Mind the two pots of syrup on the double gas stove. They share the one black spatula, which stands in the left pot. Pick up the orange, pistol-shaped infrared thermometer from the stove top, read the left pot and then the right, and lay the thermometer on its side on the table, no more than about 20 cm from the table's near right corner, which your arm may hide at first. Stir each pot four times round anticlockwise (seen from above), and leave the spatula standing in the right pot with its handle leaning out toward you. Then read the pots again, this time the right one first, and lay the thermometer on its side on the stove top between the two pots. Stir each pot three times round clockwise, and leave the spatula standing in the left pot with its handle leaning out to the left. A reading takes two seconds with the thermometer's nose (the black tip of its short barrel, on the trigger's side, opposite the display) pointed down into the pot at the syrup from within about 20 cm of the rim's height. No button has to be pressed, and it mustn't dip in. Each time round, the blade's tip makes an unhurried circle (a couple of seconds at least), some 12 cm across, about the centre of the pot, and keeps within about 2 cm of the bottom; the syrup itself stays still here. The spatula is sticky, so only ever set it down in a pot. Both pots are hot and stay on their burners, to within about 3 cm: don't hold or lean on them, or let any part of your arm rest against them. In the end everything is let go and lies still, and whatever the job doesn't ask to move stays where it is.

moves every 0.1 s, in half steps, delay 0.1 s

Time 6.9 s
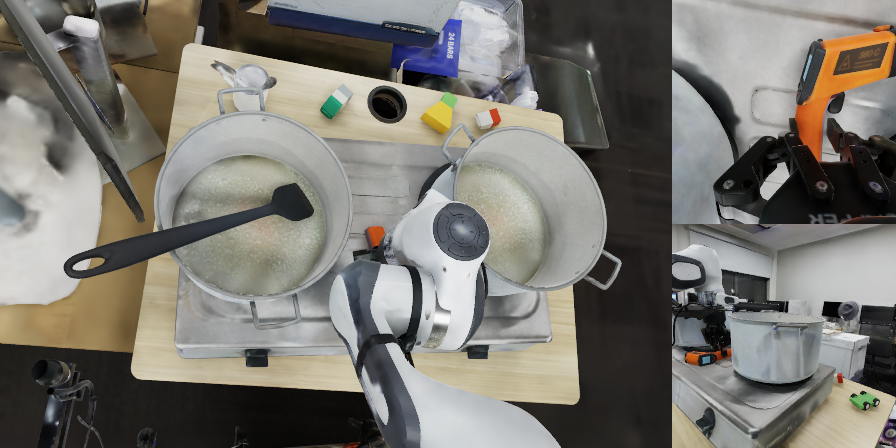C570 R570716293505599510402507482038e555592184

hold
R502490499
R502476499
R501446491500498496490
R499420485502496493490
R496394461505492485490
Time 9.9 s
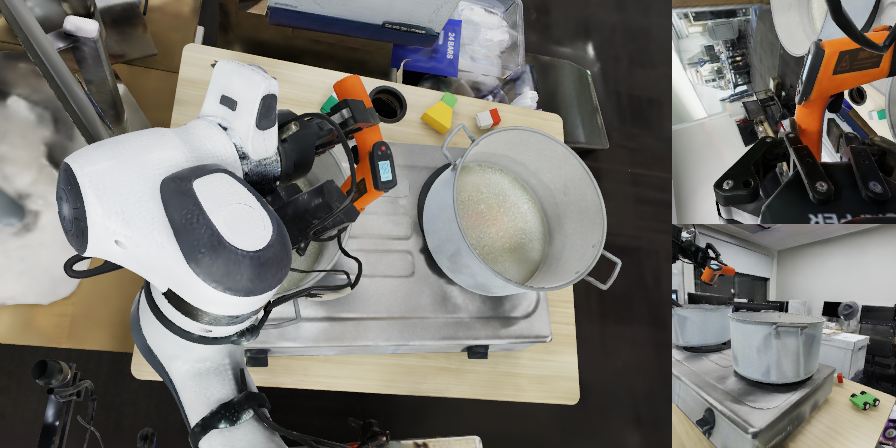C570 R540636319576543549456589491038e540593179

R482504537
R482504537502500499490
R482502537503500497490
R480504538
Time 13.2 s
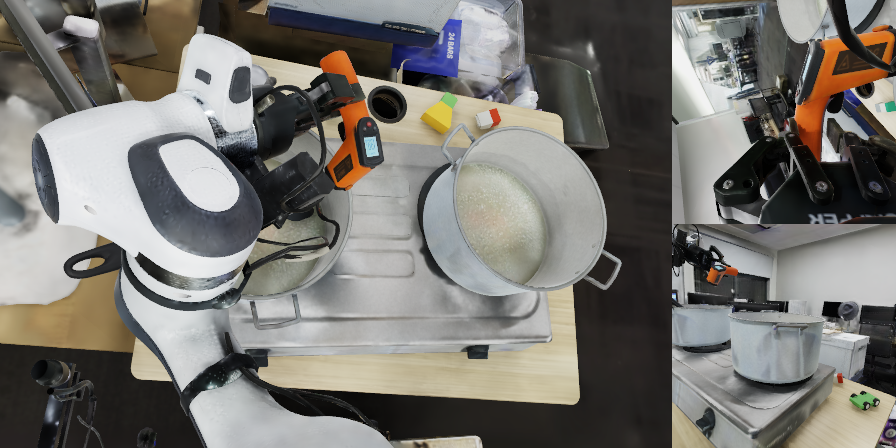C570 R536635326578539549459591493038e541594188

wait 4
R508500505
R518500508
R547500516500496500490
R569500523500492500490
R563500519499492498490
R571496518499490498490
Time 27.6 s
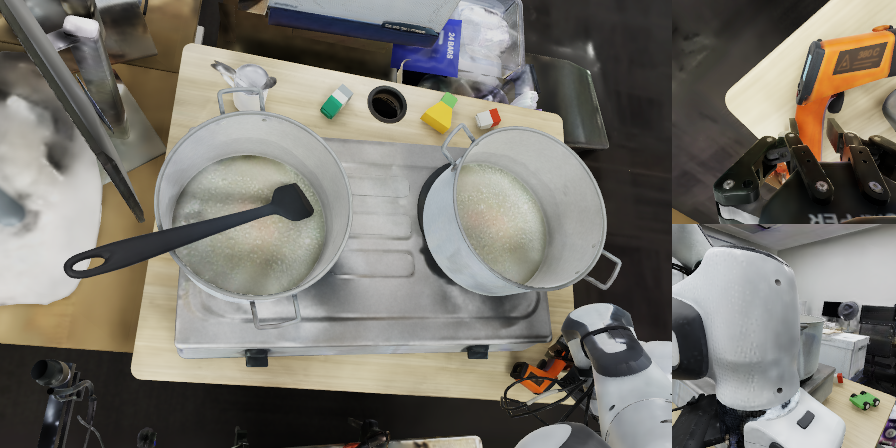C570 R675742249504600505426500567038e586607209

R525510516503496497527
R525506514505496496527
R525506514505496496527
R524508512502496495521
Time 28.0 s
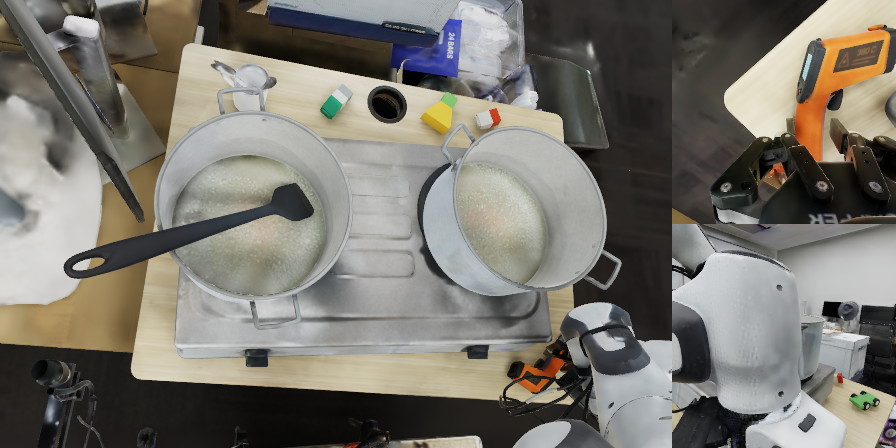C570 R675743249504600505425500567049e586607210

R519510510500498496512
R513510506
R506508504
R503504501
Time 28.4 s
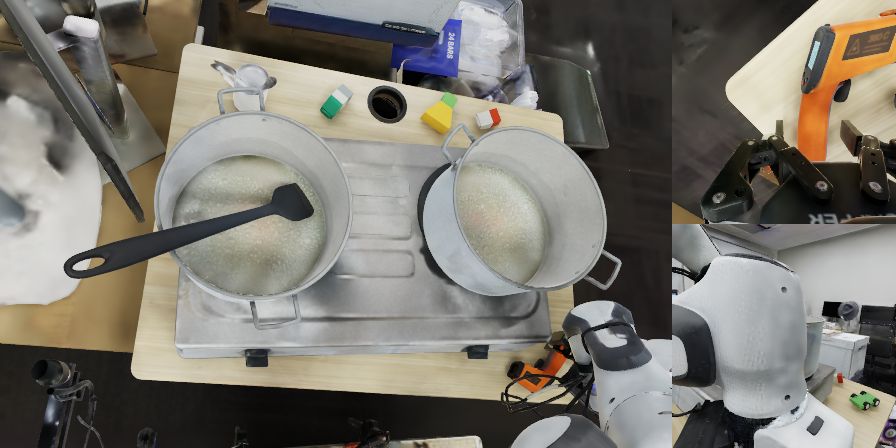C570 R678744250506600506425500566066e587608211

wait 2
R498496501
R497496499
R497496499
R496496500
R496496500
R496498500
R497498499
R497498499
R497498499
R497498499
R497498499
R497498497
R497498497
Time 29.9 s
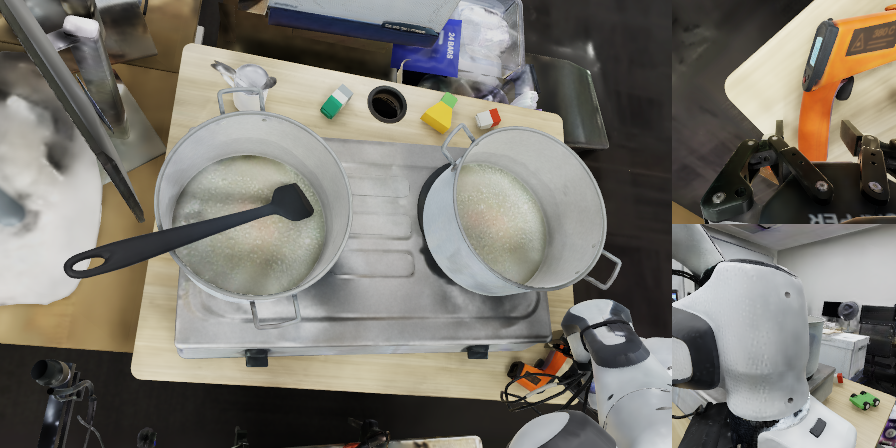C570 R678744251506600506425501566066e588609211

R497498497
R497500497
R497500497
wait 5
R500488500
R500478500
R498446501
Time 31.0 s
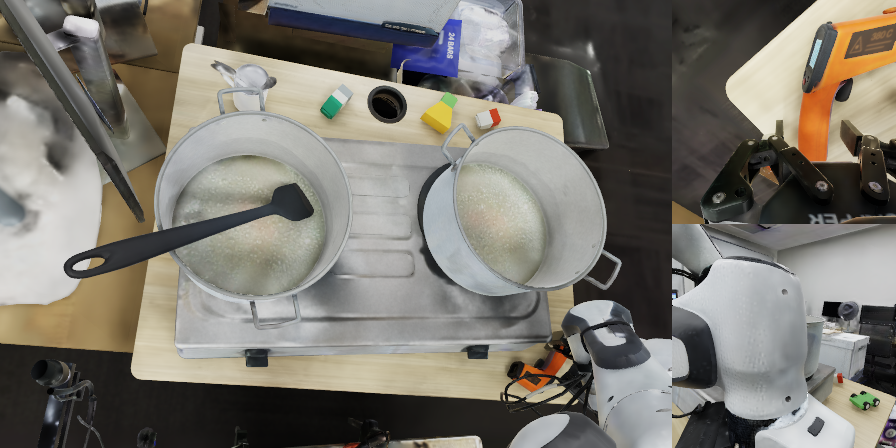C570 R678744251506600506425501566066e587608211

R496420501
R489386500
R484360502
R480344503
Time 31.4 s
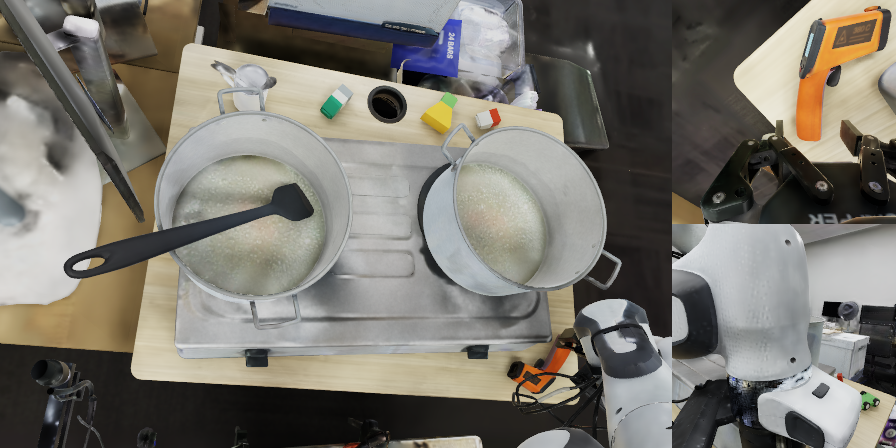C570 R678733252508599507425501566066e583604207

R481336505
R481336505495500504500
R482338504495500504500
R484340504493500503500
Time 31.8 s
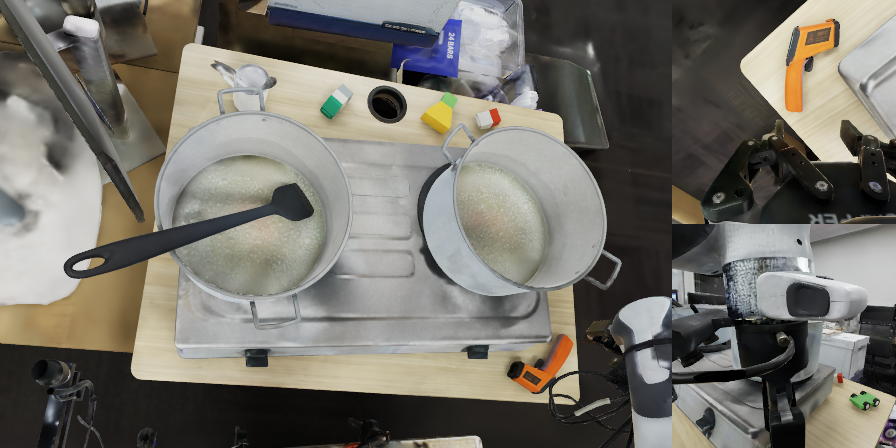C570 R675709254506599508425499566066e575598196

R489342504492500501500
R481352505492502501500
R473360508491502499500
R449384511491504499500
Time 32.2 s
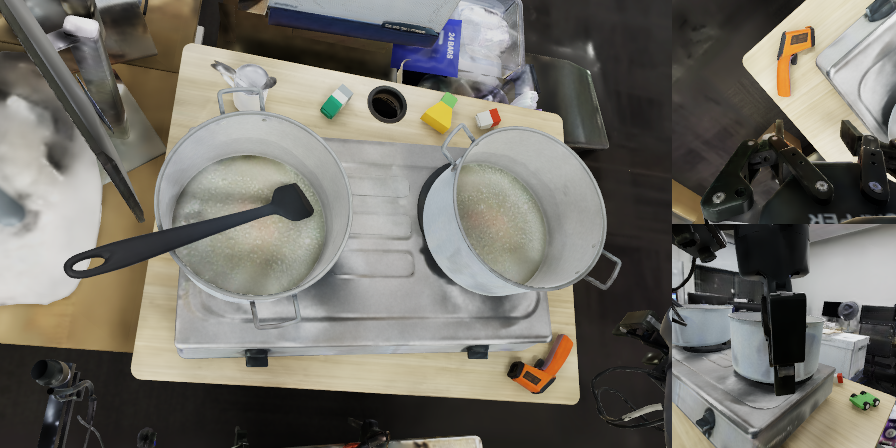C570 R671686256505600508425498566066e569594187

R425404516492504497500
R412434516492506497500
R407454514494506496500
R405472510495506498500
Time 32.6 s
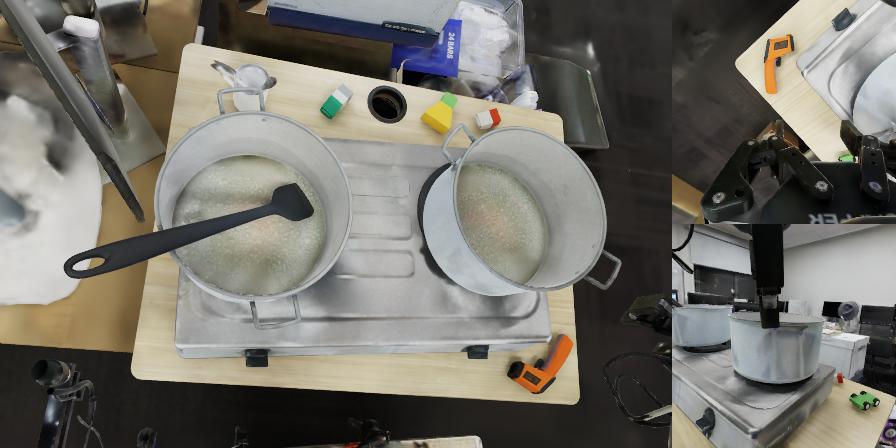C570 R661672260506600508426499567066e563593180

R429484499495504498500
R431486498494504496500
R427484500494506496500
R416482504496506495500
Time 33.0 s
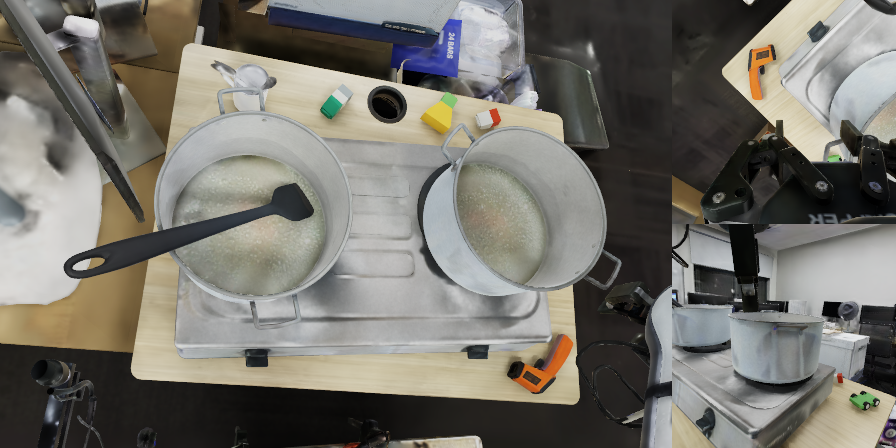C570 R649669263506599508427499568066e558592174

R432484500496504495500
R429482499496504495500
R427480500496506495500
R420478503493506494500
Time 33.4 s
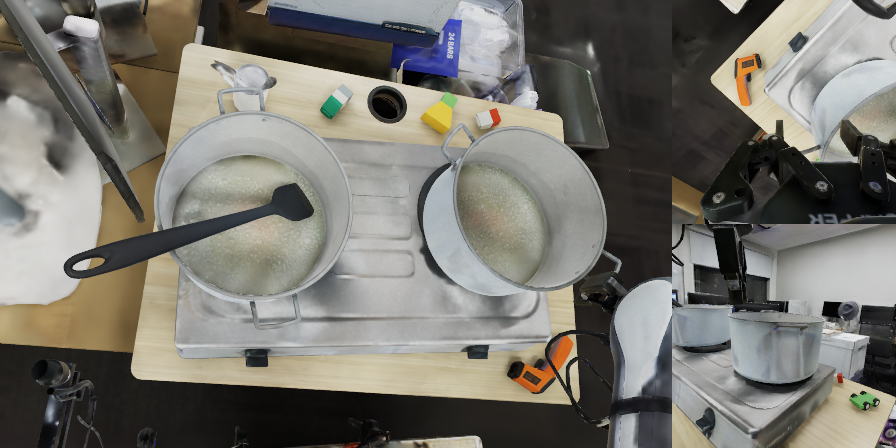C570 R637667266507599509428498569066e554592168

R436482501493506494500
R434482501495506493500
R432482502495506493500
R422480504495506493500
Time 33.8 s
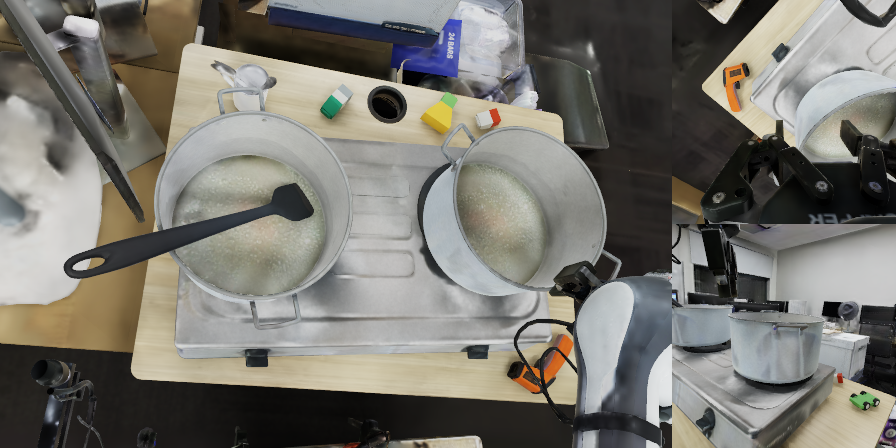C570 R625664268508599510429498571066e551593163

R439482502493506494500
R437482503495506493500
R435480503495506493500
R425480505495506493500
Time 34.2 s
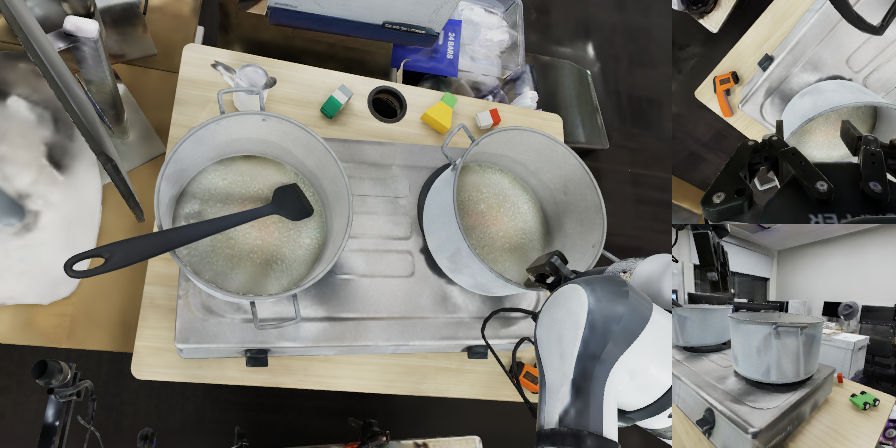C570 R613662270509599510430499572066e548594159

R439482504496506495500
R436482505496506495500
R432482506496506495500
R421480511496508495500
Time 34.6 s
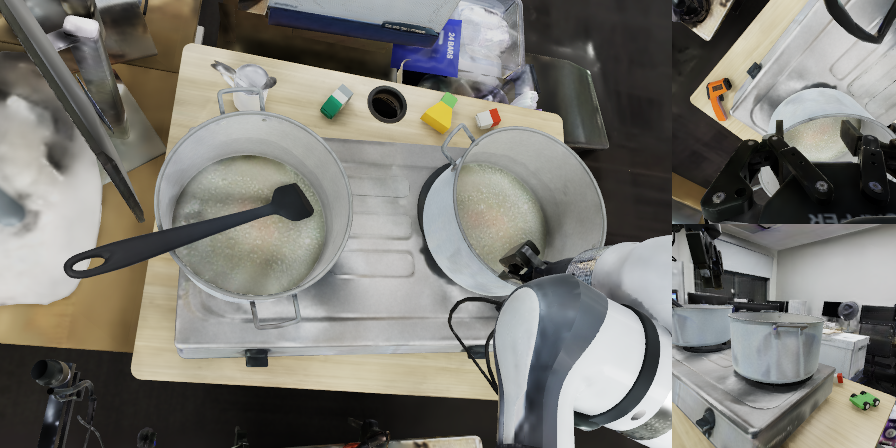C570 R602660272511599510432500573066e545595156

R434484508497506497500
R431482509497506497500
R427482510497506499500
R418480514497508499500
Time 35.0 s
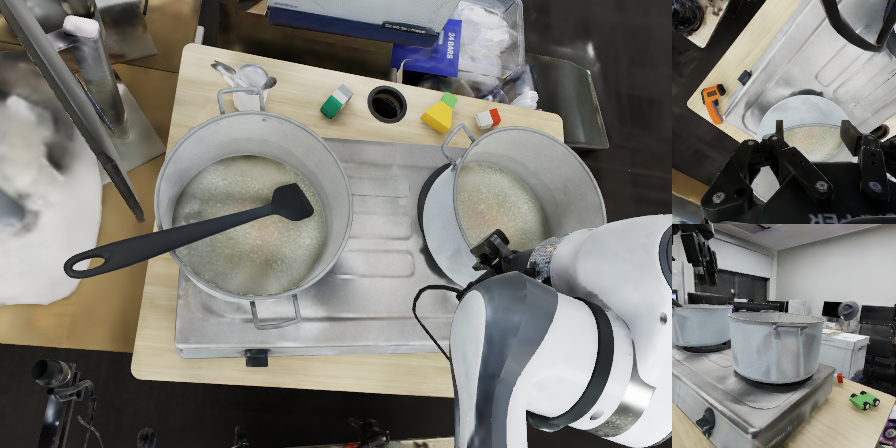C570 R591657275513599510433501574066e544596154

R431482511497506499500
R430480514497506499500
R427478515497508499500
R417474518497508499500
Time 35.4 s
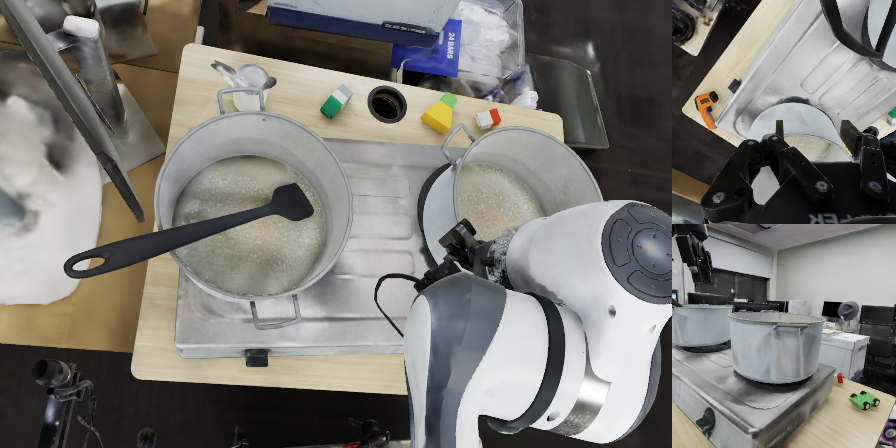C570 R580656277514598511434501575066e542596152

R434476517497506497500
R430474518497506497500
R426474519497506499500
R416472521497508499500
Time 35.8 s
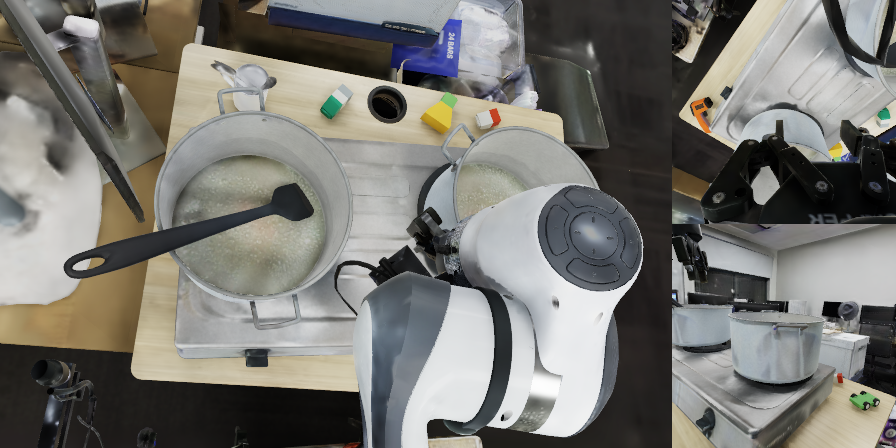C570 R568654279515598512436501577066e541596152

R432476519496506500500
R429476521496506500500
R426476524496506500500
R415476530496506500500
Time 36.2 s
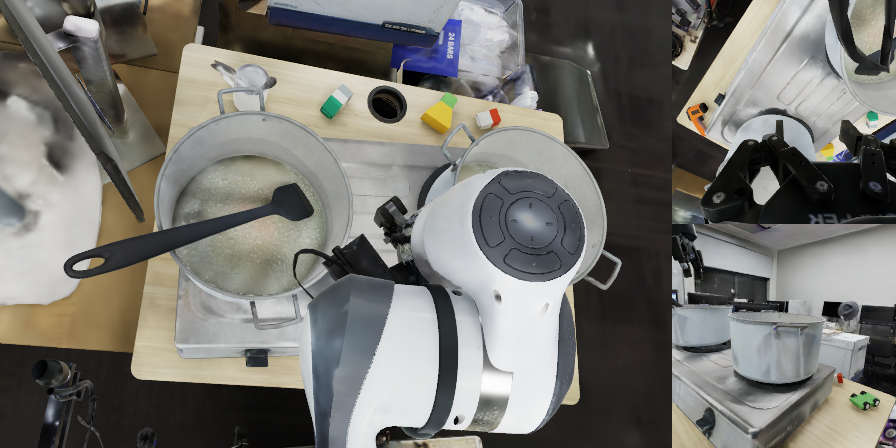C570 R557651280517598513437500578066e540596152

R429480527494506500500
R425482528494506500500
R423480529494506500500
R411480531496508500500
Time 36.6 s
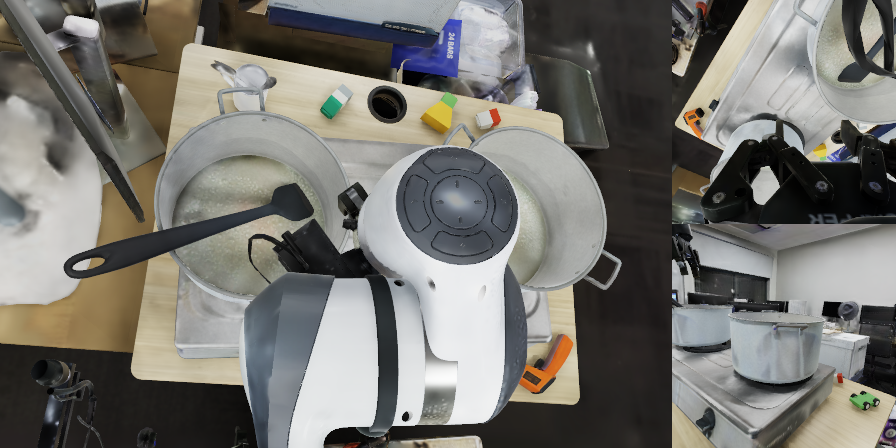C570 R546648283518597513439500579066e539596154

R429482527494506500500
R423484523494506500500
R420486520496506500500
R409486519496506500500
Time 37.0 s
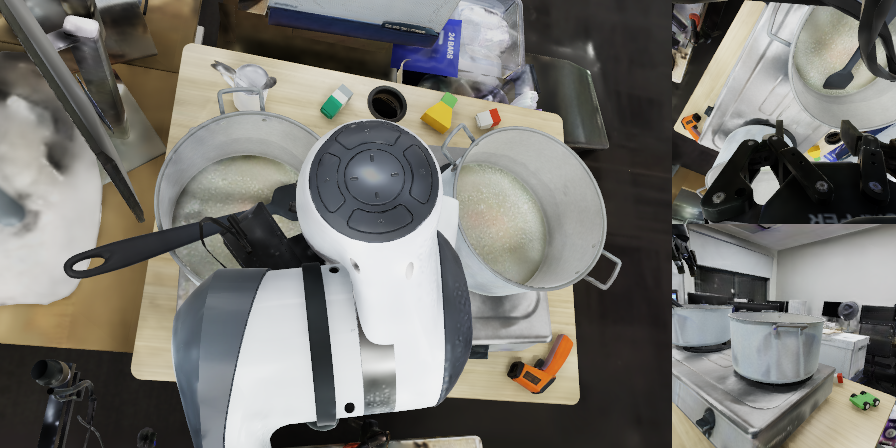C570 R534647285519597514440500580066e539595157

R427490517496506500500
R426492513496506500500
R423494510496508500500
R411494508496508500500
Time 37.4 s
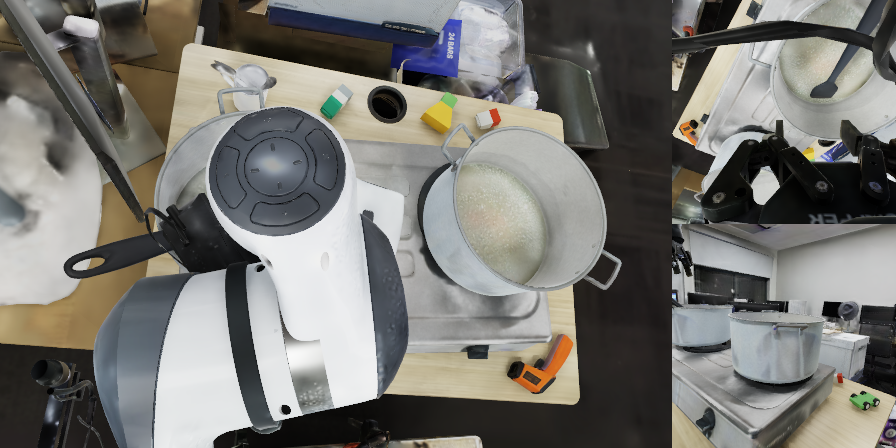C570 R523646285520597515442500581066e538595160

R428494508495506498500
R426494507495506498500
R424494509497506497500
R414494509497506497500
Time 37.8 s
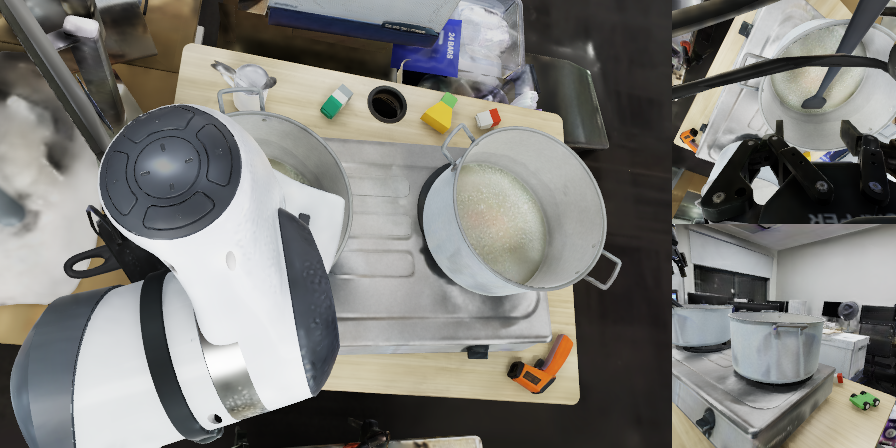C570 R510646285521597515444499583066e537595162

R431494511497506497500
R429494510496506495500
R427494510496506495500
R419494511497506497500
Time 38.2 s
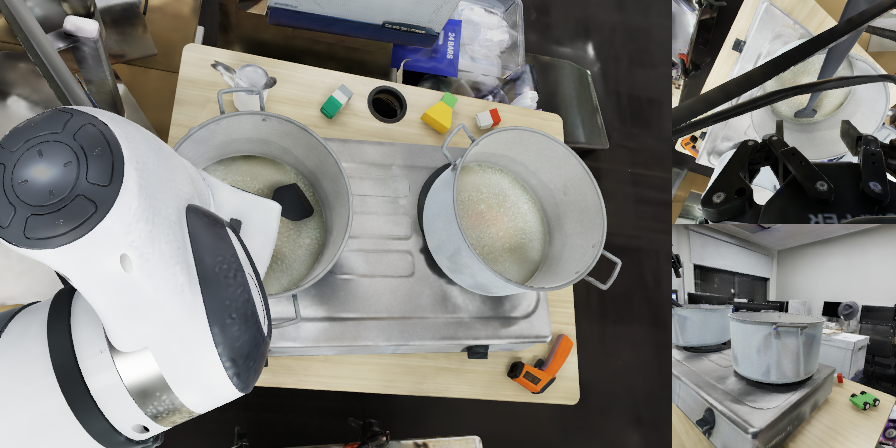C570 R498647284522596516446499584066e536594166

R432492513497506497500
R441492514497506497500
R450490515497506497500
R456490514496506500500
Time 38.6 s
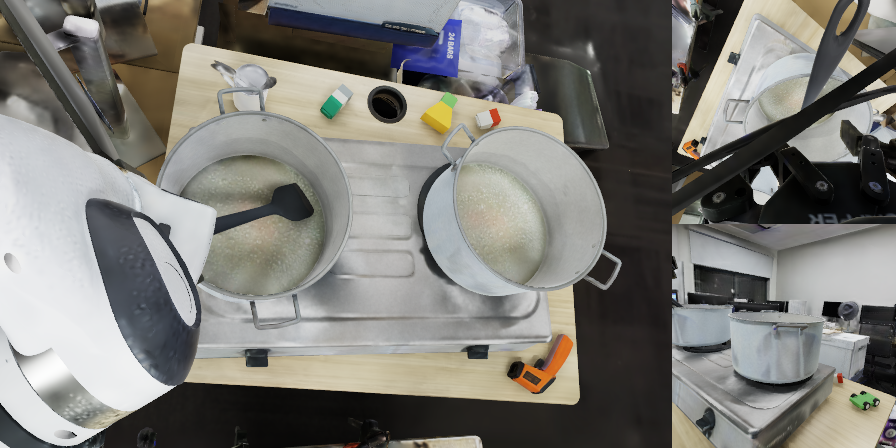C570 R488647283524596516447499585066e536594171

R461490515496504500500
R469490514
R475490514
R477490513
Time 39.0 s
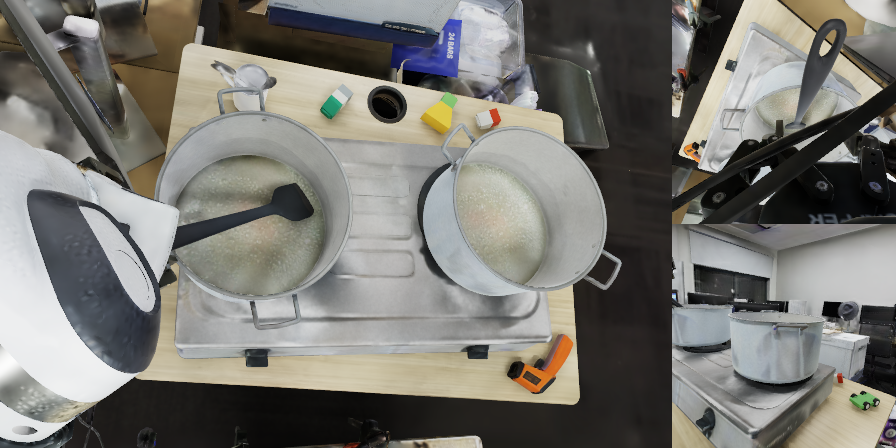C570 R482647283525595516448499585066e536594175

R480490514496504500500
R482490513
R482490513
R488490513
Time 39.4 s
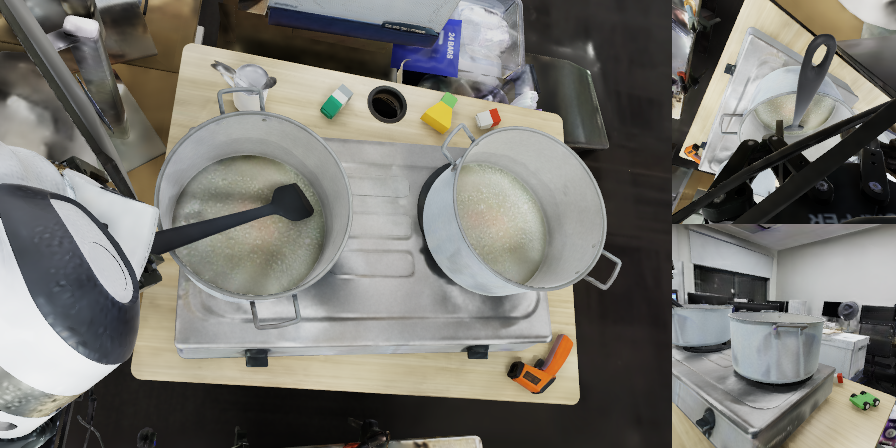C570 R479647283525595516448499586066e536594178

R494490513
R499490513
R501488513
R502488512
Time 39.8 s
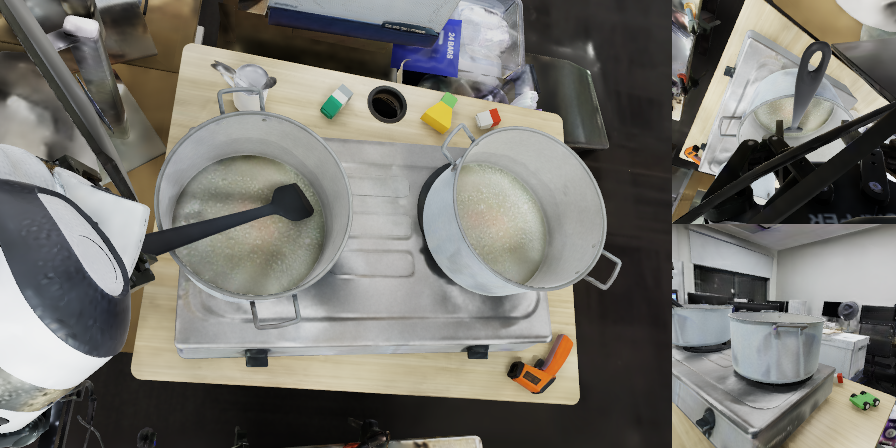C570 R477648283525596516448499586066e536594180

R502488512
R501490513
R500494511
R500498506
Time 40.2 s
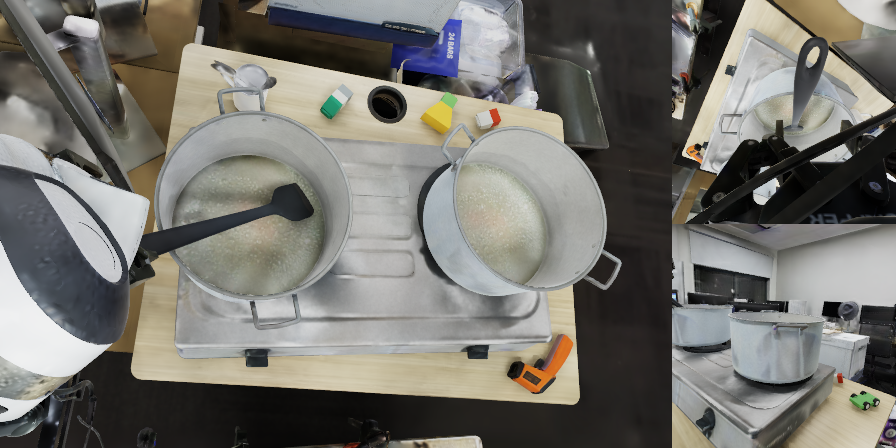C570 R477646284526596515449500586066e536594182

hold
hold
hold
R503498497
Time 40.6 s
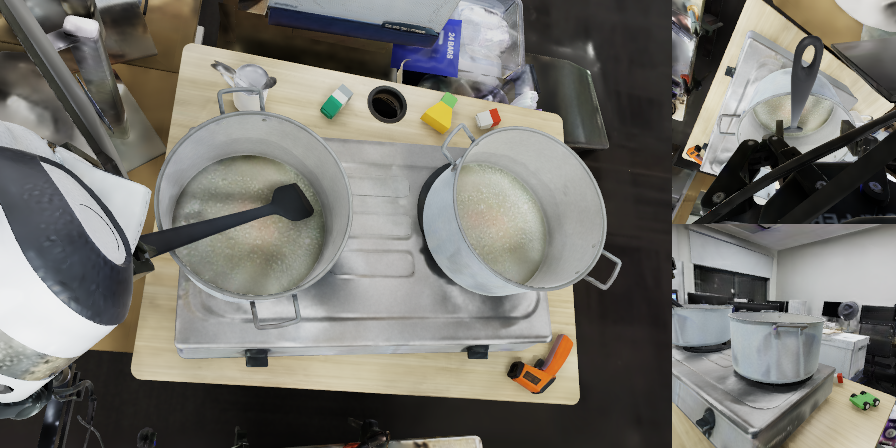C570 R477646285525596513449501586066e537594185

R504498499
R504498499
R504498499
R504498499
R504500499
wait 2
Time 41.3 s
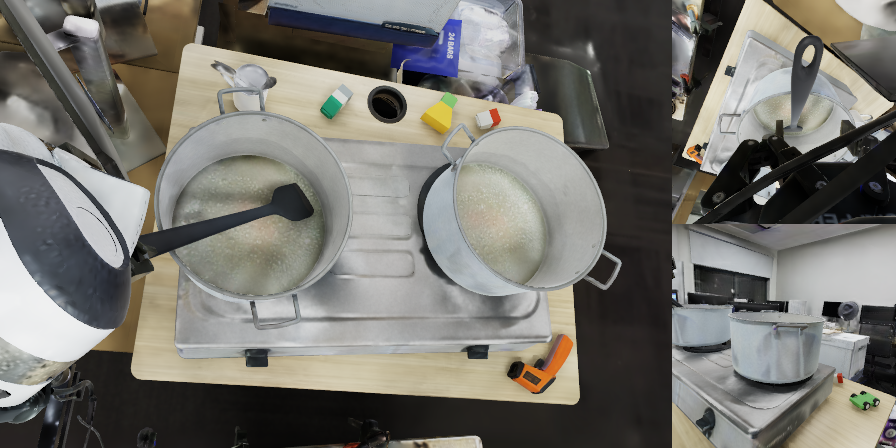C570 R477646285525596514449501586066e537594184

R501504497
R502504499
R502504499
hold
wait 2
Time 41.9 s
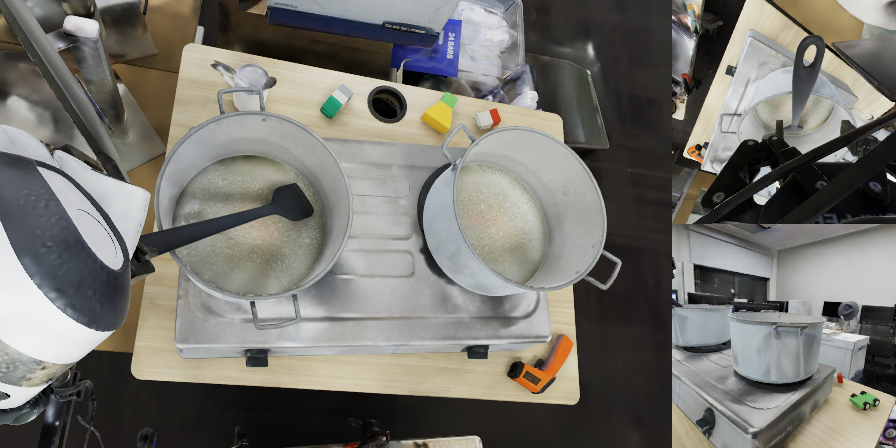C570 R477646284526596514450501586066e537594184

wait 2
R498512501
R500522500
R499550498
R496574500
R496588500
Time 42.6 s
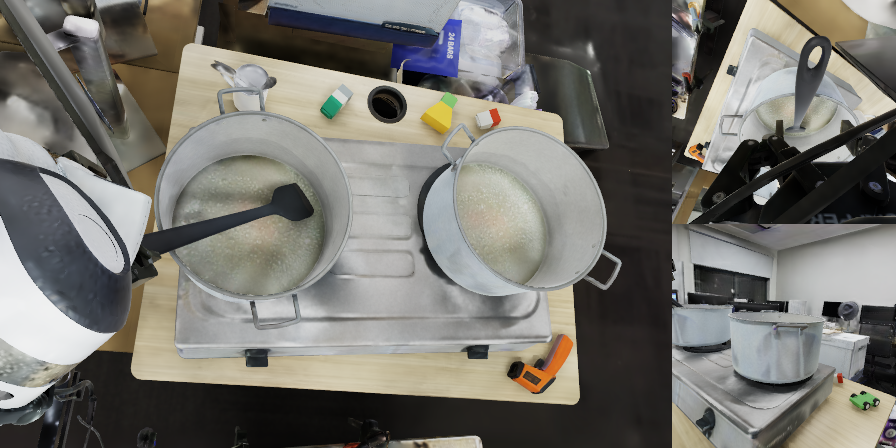C570 R478650284527595513449502586066e537594183

R496588500
R496576500
R495554498504502505500
R493542498504502505500
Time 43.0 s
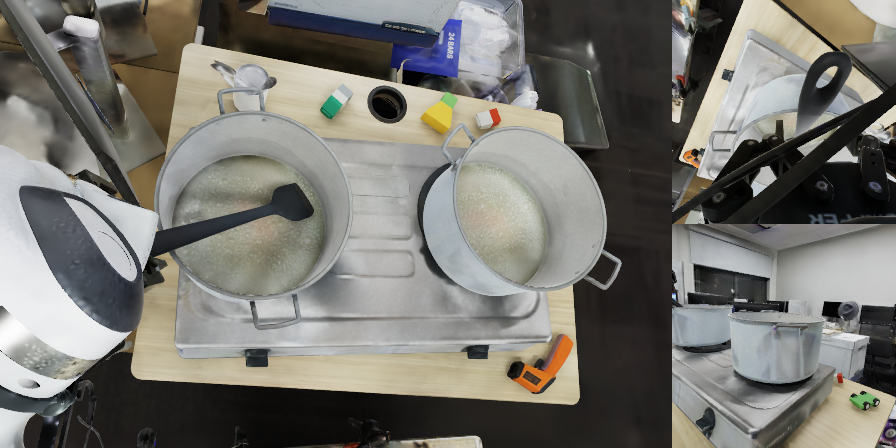C570 R479662284528595513449503586066e536594182

R490534497504502505500
R489530498504502505500
R487526499502500506500
R485522499502500506500
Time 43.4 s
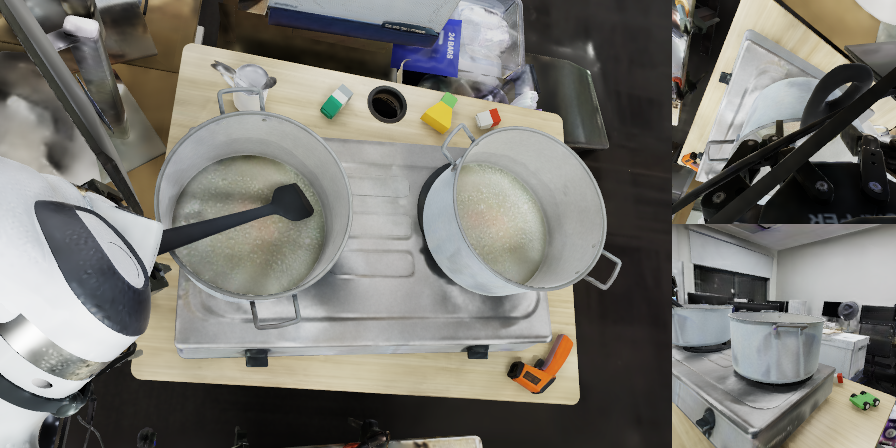C570 R479668283528595514449503586066e536594181

R485520501502500506500
R484520502502500506500
R483518500502500506500
R483512500502500506500
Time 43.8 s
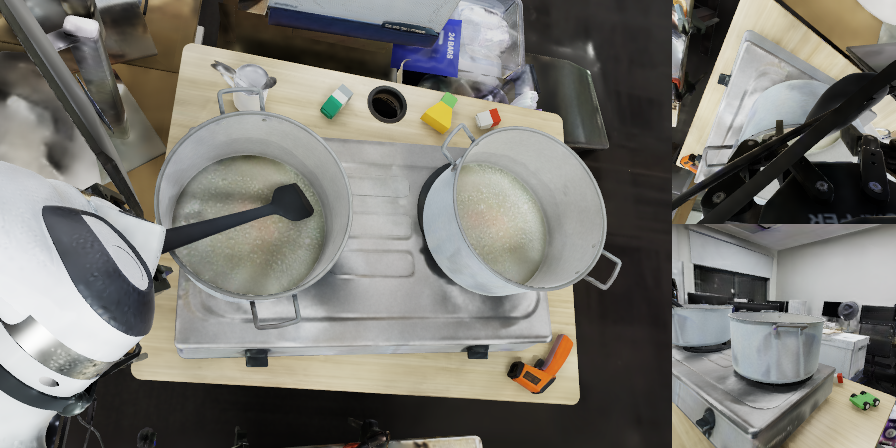C570 R480670283528595514449503586066e536594181

R483508500502500506500
R482504503502500506500
R482504503502500506500
R482502503502500506460
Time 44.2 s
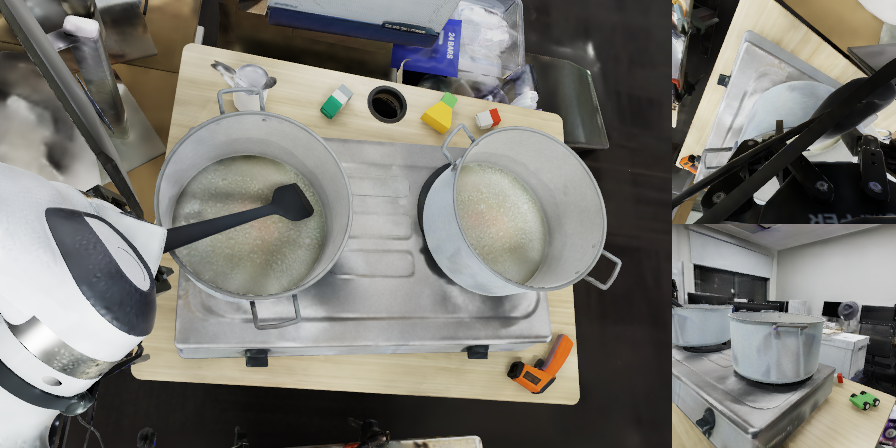C570 R480671283528595514449503586066e536594181

R482500503502500506460
R485498499502500506460
R489498498501500504460
R491498499501502504460
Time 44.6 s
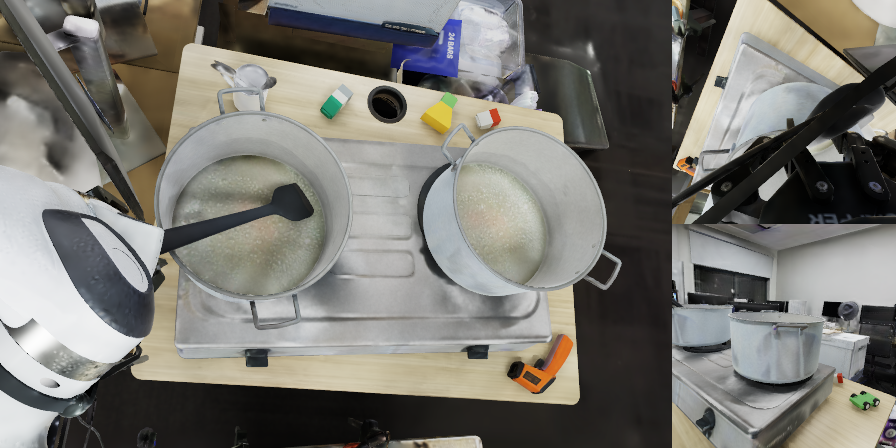C570 R479671284527595515449501586039e536594181

R493498498500502504466
R493498498499500503467
R493498498499500503467
R493498498
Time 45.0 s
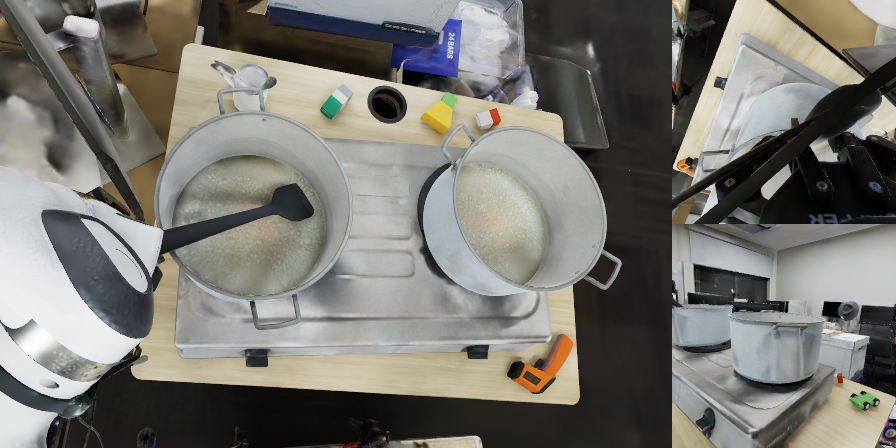C570 R478671284527595515449501586034e536594181

R495498498
R495500498
R495500498
R495500498
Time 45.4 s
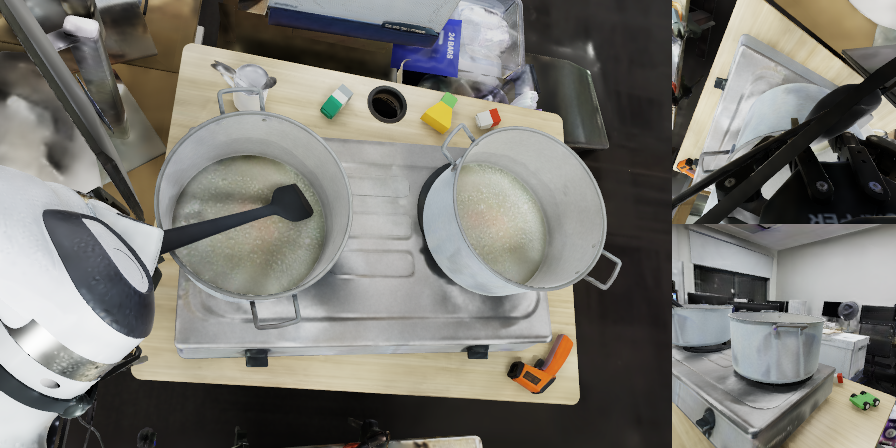C570 R478671284526595515449501586034e536594181

R495500498
R496500500
R496500500
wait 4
R497494499
R496486500
R495466498
R497448497498500501490
R507420497494500507490
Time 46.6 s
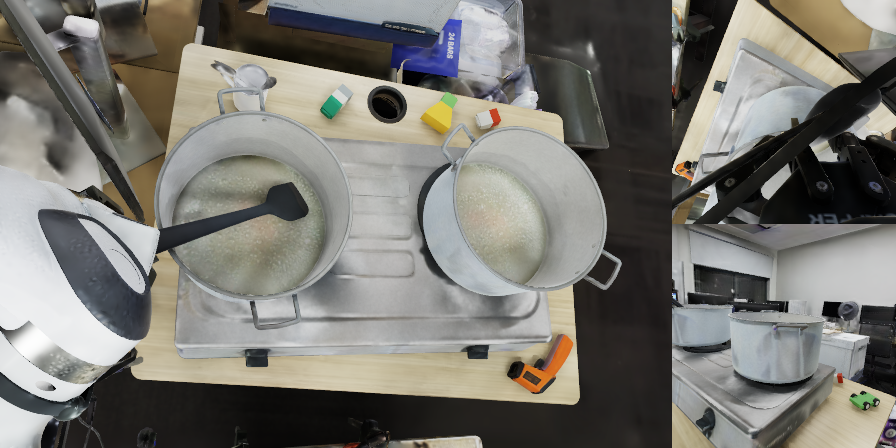C570 R476669283524596515449499586034e536594181

R522396500489500511490
R546374508482500520490
R563362515478500527490
R579368523475500535490
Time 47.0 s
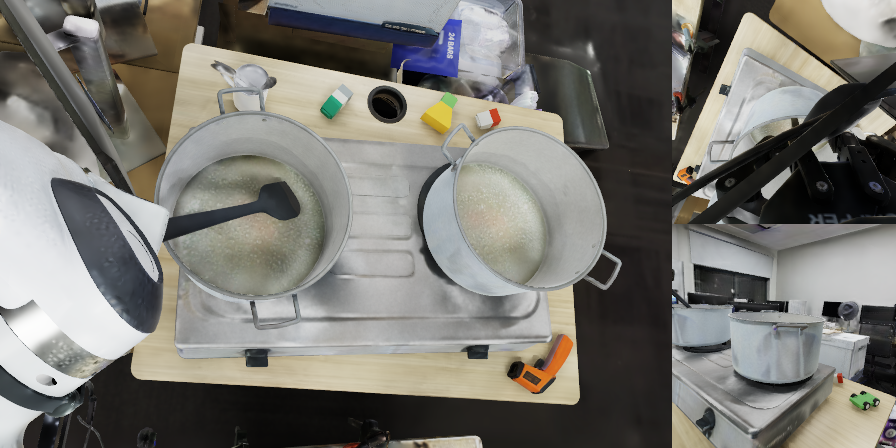C570 R476656284515598510450499587034e537594181

R590378530474498538490
R589408533475498535490
R579438528477498530490
R562462523481498522490
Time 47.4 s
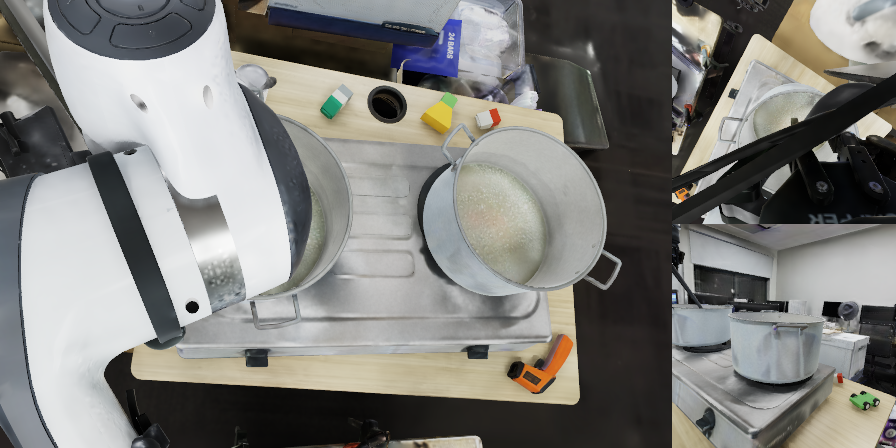C570 R487639288494600499451498587034e540593182

R549476518483496517490
R539486517486496514490
R534490517487496511490
R532494516488498509490
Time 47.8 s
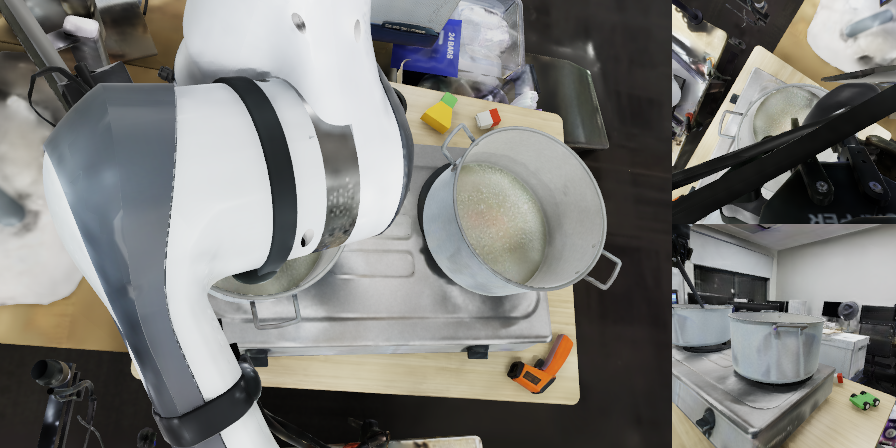C570 R493635292483598493451498587034e543593187

R531496514490498508490
R528496513492498507490
R530496512492498507490
R530496510491498505490
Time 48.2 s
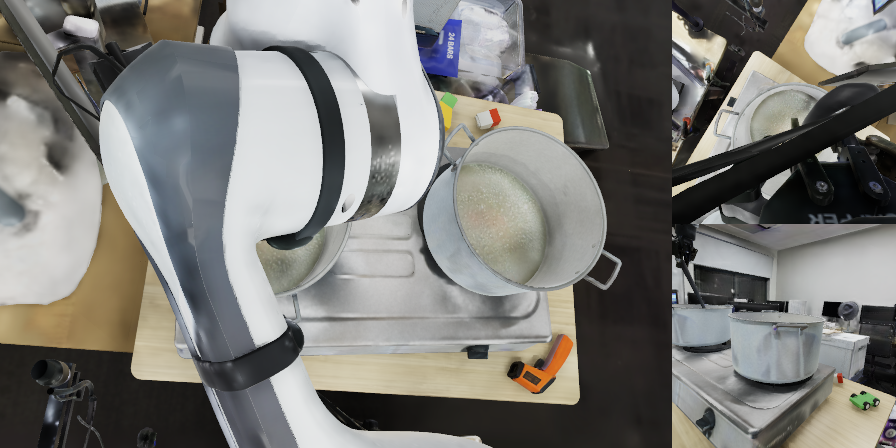C570 R494635295477597491451497587034e544594190

R528496506493498503490
R524496502494498500490
R523496498494498500490
R522496496
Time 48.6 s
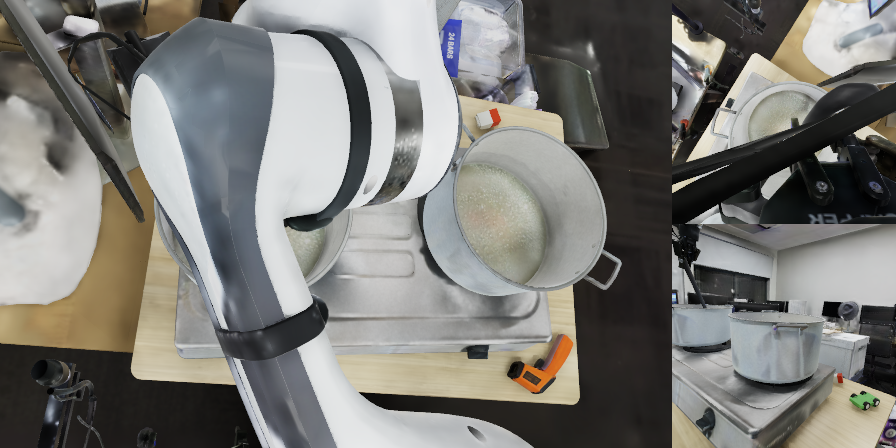C570 R495635297475596489451497587033e545594192

R521496494
R522498496
R518498497
R513500499
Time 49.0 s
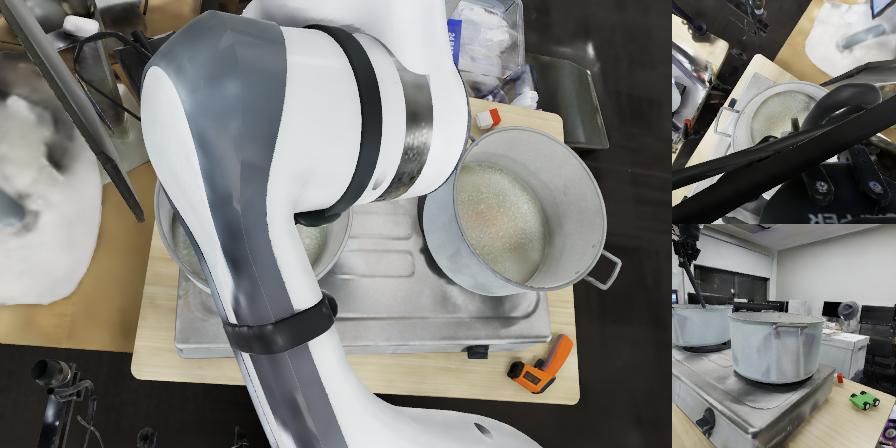C570 R497635296475596488450498587033e545594192

R506500500
hold
hold
hold
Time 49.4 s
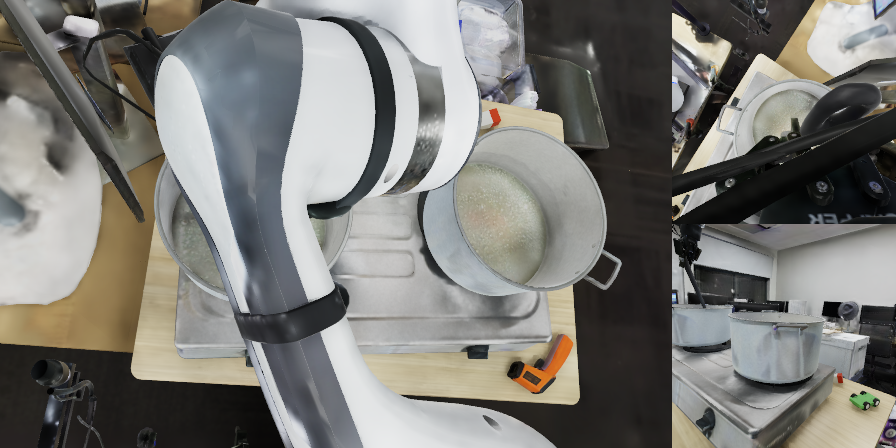C570 R498634296475596486450499587034e546594193

hold
R490506512502498506490
R479510525502496512490
R460508530504494518490
R443504536506494521490
R432496519505492524490
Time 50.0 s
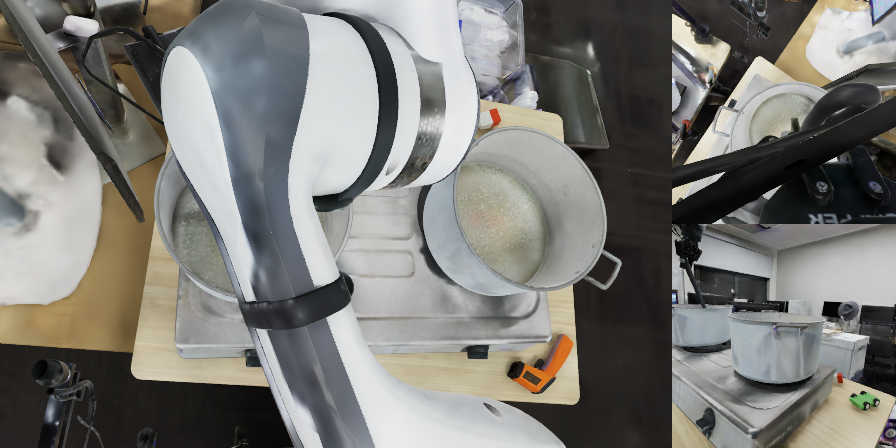C570 R496635297471595486448497585034e546594194

R425488500500492523490
R431484477497492520490
R440482461494492517490
R459484443488490513490
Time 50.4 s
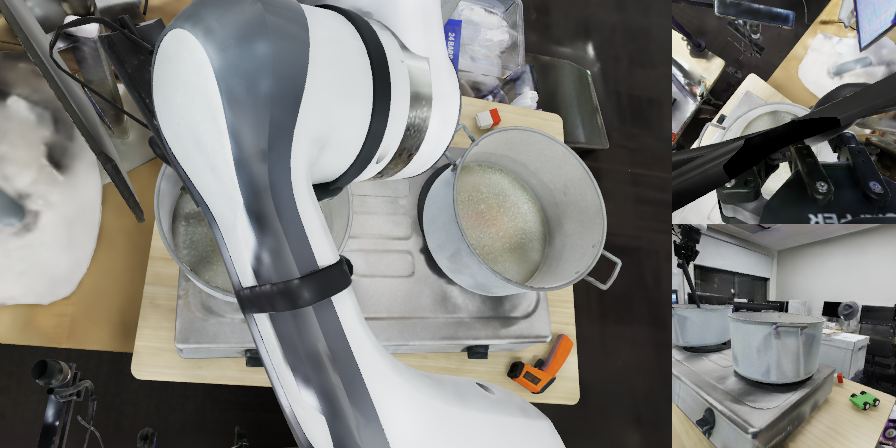C570 R487634296462591483444493583034e546595196

R479486427484490508490
R505488423484490502490
R522492423484492497490
R543496432486492492490
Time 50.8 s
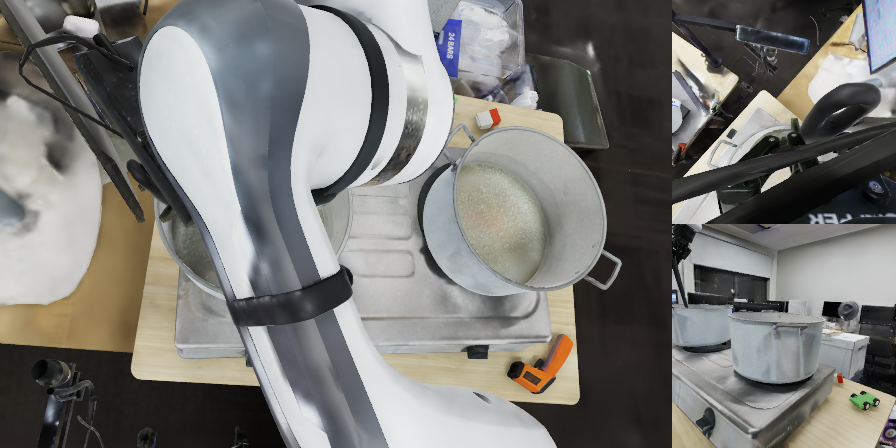C570 R484632287461588473439498579034e546595195

R557502442489492487490
R571510460494492485490
R579516477499492481490
R581520499506492481490
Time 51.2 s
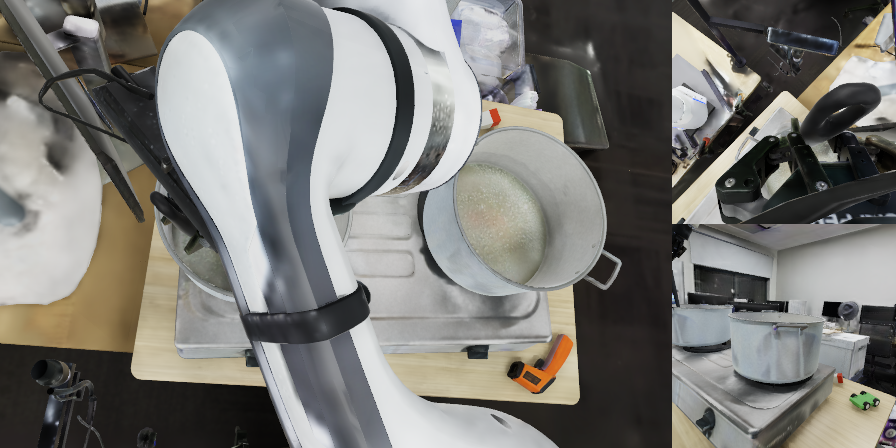C570 R492632280468588465435506575034e546594193

R576520514510490481490
R563520532513490484490
R550518543517488487490
R528514558519490493490
